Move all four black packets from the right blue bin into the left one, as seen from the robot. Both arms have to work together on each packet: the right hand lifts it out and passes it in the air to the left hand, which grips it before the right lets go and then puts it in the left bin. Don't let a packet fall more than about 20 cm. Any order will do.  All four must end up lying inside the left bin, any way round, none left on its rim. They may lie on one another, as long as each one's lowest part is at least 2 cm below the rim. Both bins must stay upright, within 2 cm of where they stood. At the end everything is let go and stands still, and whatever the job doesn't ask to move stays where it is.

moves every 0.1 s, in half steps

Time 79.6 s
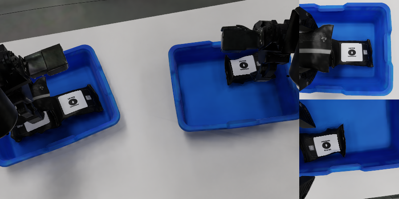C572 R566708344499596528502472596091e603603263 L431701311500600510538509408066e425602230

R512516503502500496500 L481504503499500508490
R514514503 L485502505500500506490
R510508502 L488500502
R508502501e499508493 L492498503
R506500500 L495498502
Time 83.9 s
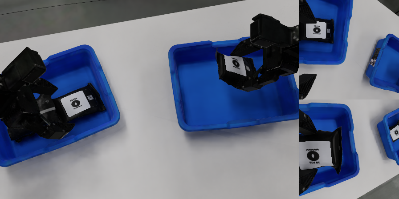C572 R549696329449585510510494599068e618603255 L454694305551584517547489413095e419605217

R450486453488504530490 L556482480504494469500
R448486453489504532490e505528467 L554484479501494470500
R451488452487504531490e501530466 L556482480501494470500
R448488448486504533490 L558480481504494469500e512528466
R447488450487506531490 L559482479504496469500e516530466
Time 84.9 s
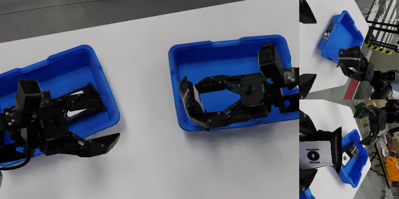C572 R522688306410545501513524596068e615616241 L483682297586542529544470415095e424616203

R449488451487504531490 L557486478501496470500
R452488454488504530490 L551486480503496473500
R460492462488504523490 L544488483501496477500
R469492470492504520490 L534492486499496480500
R483494484495502511490 L518494492500498489500
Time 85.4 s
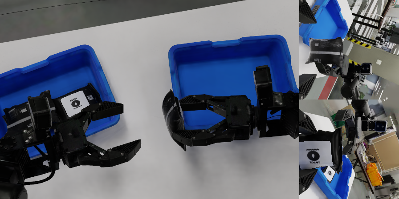C572 R510686295402521501509536593068e608623234 L496677292592521533539462416095e430622199

R486496488496502509490 L514498493499498491500
R483492489495502511490 L516494493500498489500
R483494484495502511490 L519496491500498489500
R487494488497500507490 L514496493501498492500
R489494491497500507490 L513498495500498494500
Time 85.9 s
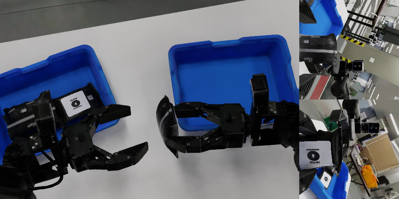C572 R507685292401514501507540591068e605625232 L499676291593513534537460416095e433624198

R488494493499502508490 L513498495499498493500
R489494491499502508490 L510496496499498491500
R491494490497500507490 L510498496500498494500
R495496496 L506500496
R497496501
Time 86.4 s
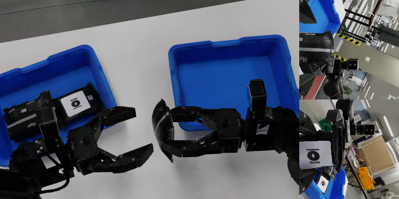C572 R504684290400509502505542590068e602626231 L502675290593509535536459416095e435626197

R499496502
R499496502
R499496502
R501496503
R501496503
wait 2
L516502509
L532504517
L541504521
L539506520
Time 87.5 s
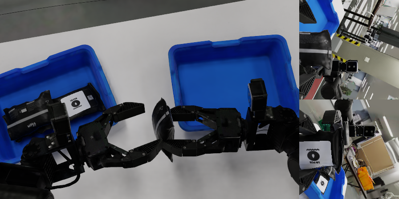C572 R505684290400509502505542591068e602626231 L507676294593509536536459417095e438627199

L536506517500502500460
L533504514500502500460
L518502508500500500460
R497500497 L507502503500500500460
R492500492 L506500502500500500460
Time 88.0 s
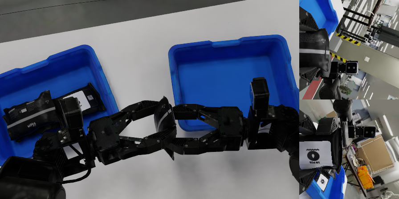C572 R506684291400509503506542591068e603626231 L511676296593509536536459416067e441628202

R492500492 L506500502500500500460
R492498492 L506500502500500500460
R492498492 L506500502
R492498492500500500528 L506500502
R494498493500500500528 L506500502
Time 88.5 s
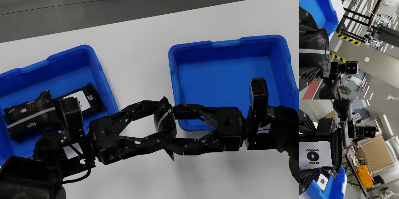C572 R505684290400509503506542591077e604626231 L512676296593508536536458416067e440627202

R522494494500498500525 L480498492
R556498500500500500511 L449496481499502502490
R575494503 L440504495499502519490
R573488502 L450510510498504532490
R570482503 L459504520500506537490
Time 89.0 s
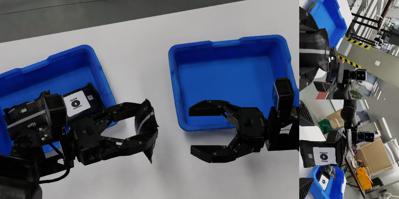C572 R517680289400508501505542591096e611623229 L501679295591524534541462417067e432623201

R570482503 L463506522499506539490
R571480501 L467506523499506539490
R571480501 L467506523499506539490
R569480500 L467506523499506539490
R568480502 L464506524499506539490
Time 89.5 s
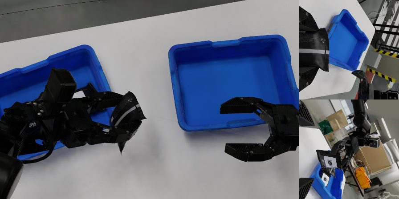C572 R531675289400508501505542591096e622618226 L492682300580553530548474416066e424616205

R544490503 L466506525499506539490
R518498503 L466506525499506539490
R504500502 L466506525499506539490
R505500504 L464508524499506539490
R507502505 L466510525497506538490
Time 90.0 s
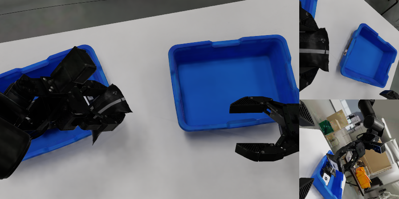C572 R536673289400508501505542591096e625616226 L480687306554580524551492414066e422610215

R507502505 L470510526497506538490e516490545
R505502504 L470510526497506538490e520490547
R503502503 L471512523498506536490
L465516522497506538490
L462518523497506540490
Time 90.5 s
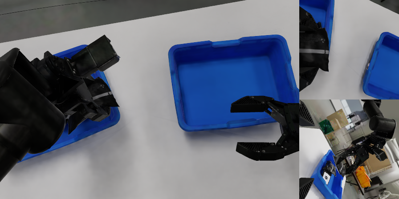C572 R537673289400509502505542591096e625616226 L470691311524595520547507412066e428607227

L464518524497506540490
L464518524497506540490
L463520522497506540490
L462520523497506540490
L460524523497506540490
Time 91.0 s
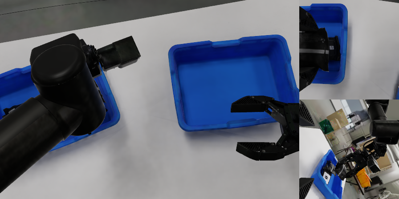C572 R537673289400509502506542591096e625616226 L461697317490598517538520410066e439604239

L459526522497504540490
L468544515497502529490
L478558512498502521490
L484568502500500511490
L493574495
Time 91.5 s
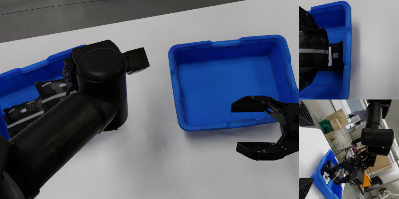C572 R537673289400509502506542591096e625616226 L456709321472594518531526409066e456607245

L495570491
L497552492
L496538494
L495520496497500501520
L495506496497500501520
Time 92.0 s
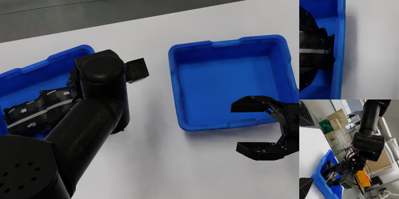C572 R537673289400509502506542591096e625616226 L456720320472595516532525409073e468609245

L496500498499500502518
L498498499500500500507
L500470500
L498440499
L503428508
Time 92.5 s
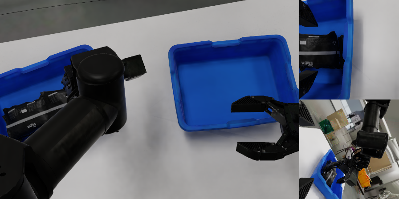C572 R537673289400509502506542591096e625616226 L454712319471595515533524409085e459608244

L510448508
L506458507
L501460503
L498462504
L501468503
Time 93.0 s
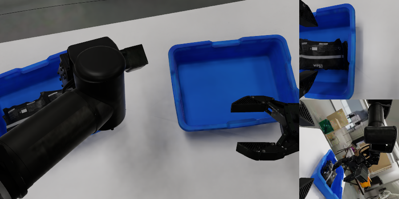C572 R537673289400509502506542591096e625616226 L455703320472595516532525409085e451605245

L499474502
L501478503
L499482502
L499484502
L499482502
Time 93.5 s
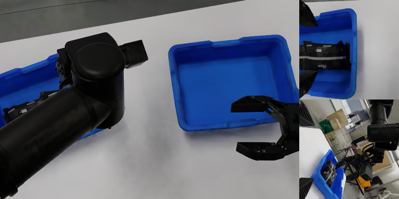C572 R537673289400509502506542591096e625616226 L455698320472595516532525409085e448603245

L499482502
L499488502
L497494501
hold
hold
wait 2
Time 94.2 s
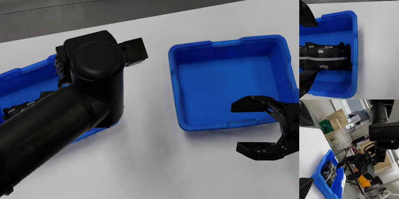C572 R537673289400509502506542591096e625616226 L455696320472595516532525409085e446602245

hold
hold
hold
hold
hold
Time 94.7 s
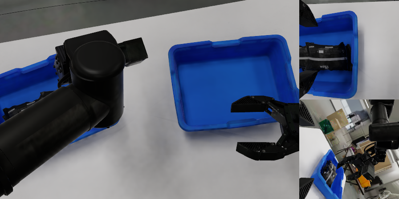C572 R537673289400509502506542591096e625616226 L455696320472595516532525409085e446602245

hold
hold
hold
hold
hold
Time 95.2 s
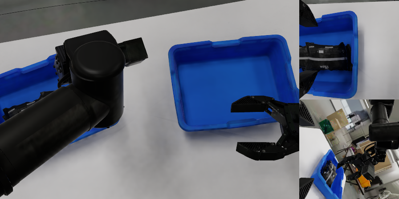C572 R537673289400509502506542591096e625616226 L455696320472595516532525409085e446602245

hold
hold
hold
hold
hold
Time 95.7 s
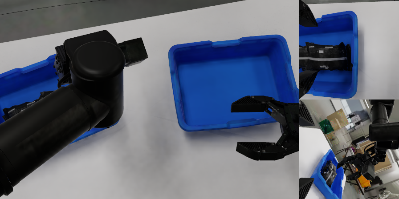C572 R537673289400509502506542591096e625616226 L455696320472595516532525409085e446602245

done
